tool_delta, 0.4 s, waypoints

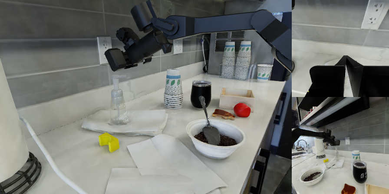R -102 82 595, -75 45 49, 54 -1 84, 0. Camera 302, -1 31 95, 100 3 0

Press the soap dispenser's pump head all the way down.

R491499445501500500550
